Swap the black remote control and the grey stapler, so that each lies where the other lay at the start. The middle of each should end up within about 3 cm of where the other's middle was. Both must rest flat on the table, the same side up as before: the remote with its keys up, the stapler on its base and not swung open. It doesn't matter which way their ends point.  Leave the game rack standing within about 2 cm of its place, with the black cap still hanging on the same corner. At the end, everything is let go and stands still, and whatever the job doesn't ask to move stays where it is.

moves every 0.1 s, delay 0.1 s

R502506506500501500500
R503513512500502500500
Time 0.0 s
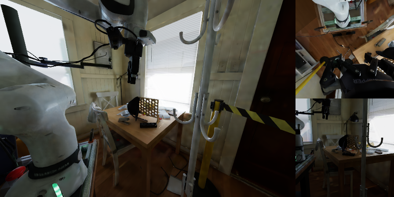C512 R482505349490599496467500594088e383446297

R506522523500503500500
R507531532500505500500
R507536537500505500500
R504528528501504500500
R504527528501504500500
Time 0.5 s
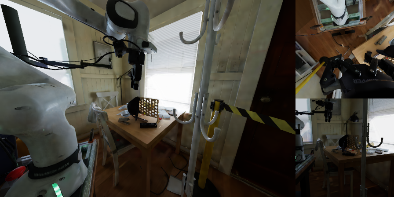C512 R484513357491599496469501595088e387443300

R505527530501505499500
R506531535501505499500
R504527529501504500500
R504529530501504500500
R506530532501505500500
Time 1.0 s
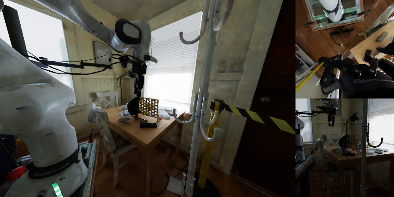C512 R487523367491600496472502596088e393440304

R506533536501505500500
R504528530501504500500
R504529531501504501500
R505529532501505500500
R507532536501505500500
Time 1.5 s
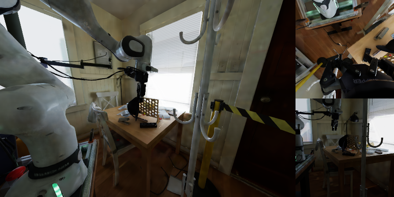C512 R489533377492600496475501597088e402437309

R505526531501504500500
R505526532501504501500
R507526535501505501500
R508529539501505501500
R507524533501504501500
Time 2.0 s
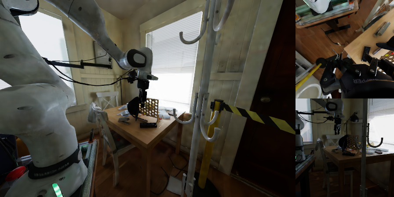C512 R491544387492600497478501598088e412435316

R508526534501504501500
R509527535501504500500
R510529537500504500500
R509524530499504500500
R510526531499503500500
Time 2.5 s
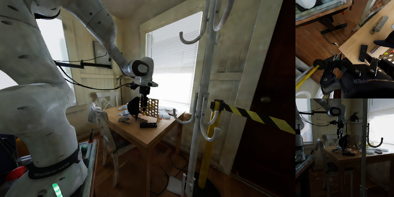C512 R493554399491600499482500598088e424435323

R512527533499504499500
R512530537499504499500
R510525531499503499500
R510527532500503499500
R511528533500503499500
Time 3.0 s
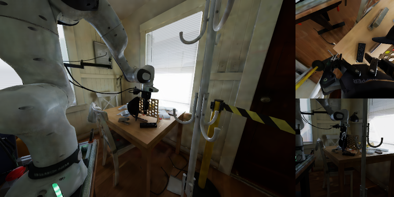C512 R495564410491600499485500599088e437437331

R512531536500504499500
R510525530499503499500
R509525529499503499500
R510522528499503499500
R510520526500503499500
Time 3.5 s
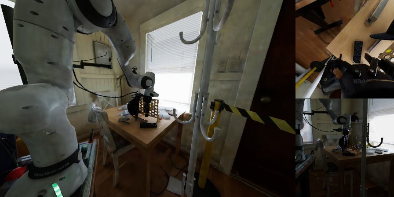C512 R498574420491600499488500599088e448443338

R510518523
R510516518
R509513515
R508510512499502498500
R507508511499502498500
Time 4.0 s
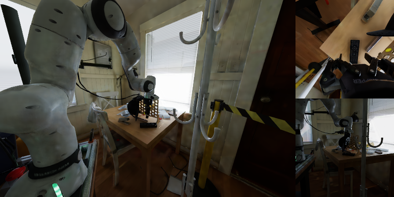C512 R499580427491600499489500599088e455447343

R507507510499502498500
R507507509
R507507508
R507506507
R506504505
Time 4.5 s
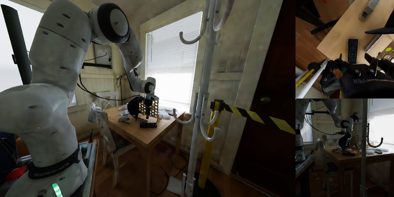C512 R500583430491600499490500600088e458450345

R506503503
R505501501
R505500501
R505500500
R505500500
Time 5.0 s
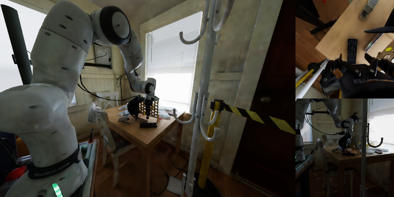C512 R500584431491600499490500600088e458451346

R504500500
R502500500
hold
hold
hold
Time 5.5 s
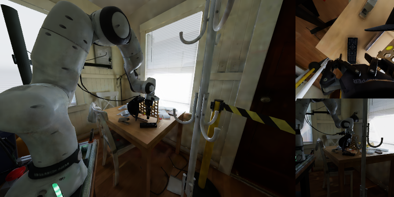C512 R501584431492600499491501600088e458451347

hold
R503513503500501499500
R506525506500500498500
R508538507
R509543507
R509541506
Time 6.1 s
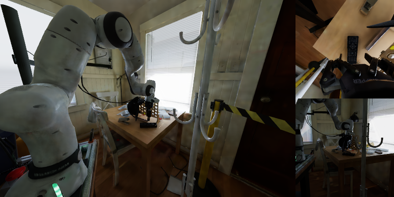C512 R503590432495600499491501600088e460453349

R508528505
R507521505
R506516505
R505514504
R504513503
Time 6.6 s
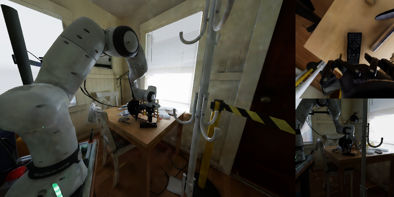C512 R505601433494600499491501600088e466460354

R503512502
R503511502
R503510502
R503510501
R503509501
